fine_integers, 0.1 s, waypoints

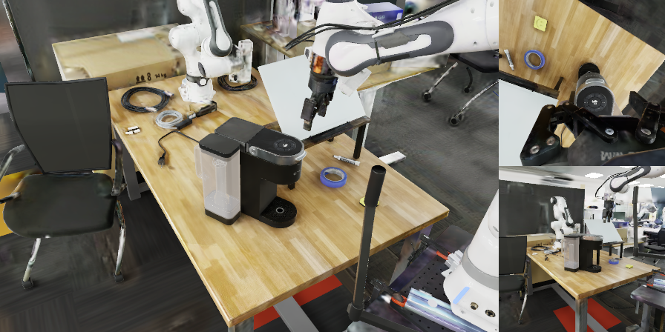R 528 91 417, 8 2 -100, -27 96 0, 88. Camera -93 885 1017, 60 -53 -61, -66 -75 0
52812,9091,41737,-4144,30328,152,8821

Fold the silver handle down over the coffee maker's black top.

52798,9193,41842,-4130,30275,237,8787
